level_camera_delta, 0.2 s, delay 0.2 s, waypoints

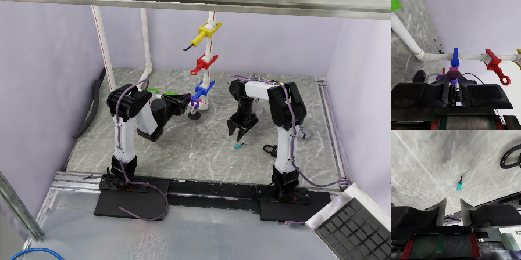R 162 1102 978, -2 100 -2, 70 0 -72, 39. L -42 1013 1119, 45 -1 89, 1 -100 -2, 19. Camera 1165, -1 74 68, 100 1 0

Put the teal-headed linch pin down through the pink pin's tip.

R492494497501456498499 L500500500500499499481
